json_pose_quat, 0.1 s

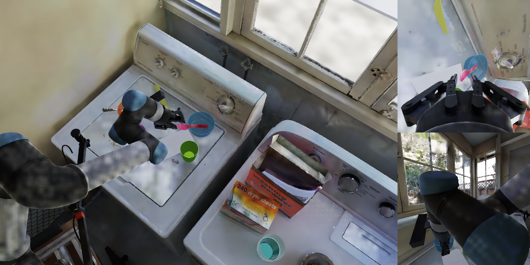R 739 73 105, 42 -28 -86, 72 -47 51, 36. Camera 319 -397 1227, 35 30 -89, 64 -77 0
{"arm": {"position": [0.739, 0.073, 0.105], "rotation": [0.231, 0.848, 0.460, 0.125], "gripper": 0.036}}

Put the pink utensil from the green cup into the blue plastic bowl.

{"arm": {"position": [0.731, 0.079, 0.124], "rotation": [0.232, 0.848, 0.460, 0.126]}}
